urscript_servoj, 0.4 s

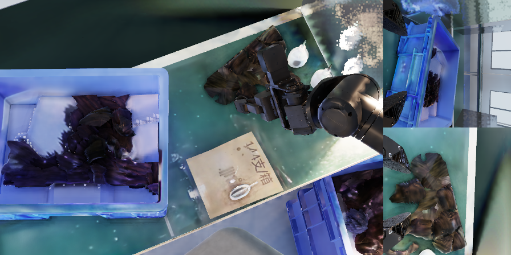R joints -22 -56 34 -103 -85 43 -36, 498 -307 37, 56 3 -83, 6 -100 0, 70. L joints 74 6 7 -148 9 -4 -5, 259 232 190, 95 -12 -29, -12 -99 3, 92. Camera 134 2 1101, 30 -12 -95, -38 -93 0
servoj([-0.3808, -0.9783, 0.5984, -1.7993, -1.4888, 0.7534, -0.6299]) # right
rq_move(63) # right
servoj([1.2944, 0.1036, 0.1201, -2.5786, 0.1628, -0.0628, -0.0845]) # left
rq_move(0) # left

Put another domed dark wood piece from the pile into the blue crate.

servoj([-0.3845, -0.9801, 0.6025, -1.7929, -1.4700, 0.7619, -0.5983]) # right
rq_move(87) # right
